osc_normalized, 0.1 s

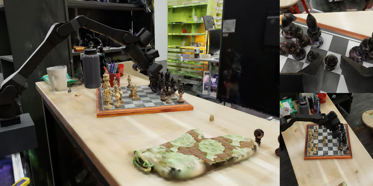R 606 -44 90, 63 -6 -77, -8 -100 1, 22. Camera -15 -892 324, 51 81 -28, 84 -54 -1

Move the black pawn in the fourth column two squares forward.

[0.003, -0.002, -0.002, 0.000, 0.000, 0.000, 0.49]
